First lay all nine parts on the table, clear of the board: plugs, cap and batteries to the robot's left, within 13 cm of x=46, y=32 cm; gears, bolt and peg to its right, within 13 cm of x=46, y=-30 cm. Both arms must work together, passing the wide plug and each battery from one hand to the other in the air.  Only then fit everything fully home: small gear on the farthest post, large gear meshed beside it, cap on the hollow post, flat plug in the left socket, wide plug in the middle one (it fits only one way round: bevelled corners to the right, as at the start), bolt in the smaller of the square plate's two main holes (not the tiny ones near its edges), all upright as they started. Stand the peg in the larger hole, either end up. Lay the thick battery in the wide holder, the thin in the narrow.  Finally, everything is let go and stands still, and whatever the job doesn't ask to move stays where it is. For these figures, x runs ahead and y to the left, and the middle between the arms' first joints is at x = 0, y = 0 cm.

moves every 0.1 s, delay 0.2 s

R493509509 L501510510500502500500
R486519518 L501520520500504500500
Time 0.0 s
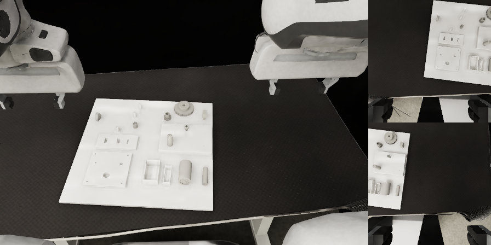C547 R556605366498600501600502507079e565521250 L433606357498600500600502505078e440521242

R483523521 L502525522499504500500
R477532526498500500495 L502534527497505500490
R473537530497501500495 L503540532496506500490
R471538534497501500500 L504542536497508500500
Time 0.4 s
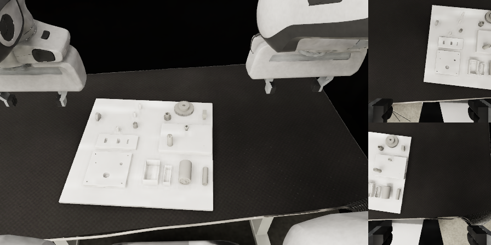C547 R554607369498600503600502509076e565520253 L433609361498600503600502503073e440520246

R476530528497502500500 L504533530496506500500
R476530529497502500500 L505533532496507500495
R475531531497502500500 L505533534497507500495
R472533533 L505536537498508500500
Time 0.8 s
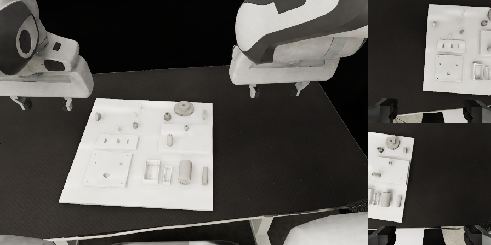C547 R548616376498600503600501509071e563516266 L433618368498600502600502498066e439516259

R477528527 L504530529497506500500
R476530528498502500496 L504533530497506500496
R475532530 L504534533497507500500
R472535533 L505538537498508500500
